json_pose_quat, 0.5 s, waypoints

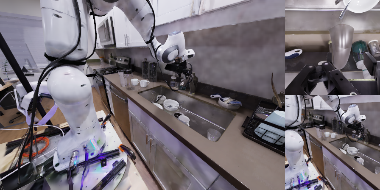R 721 -40 207, 55 2 -83, 1 100 2, 58. Camera 29 -416 412, 53 72 -45, 80 -60 -1
{"arm": {"position": [0.721, -0.040, 0.207], "rotation": [0.288, 0.006, 0.958, 0.010], "gripper": 0.058}}

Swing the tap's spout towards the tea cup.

{"arm": {"position": [0.748, -0.046, 0.179], "rotation": [0.297, 0.011, 0.955, -0.003]}}
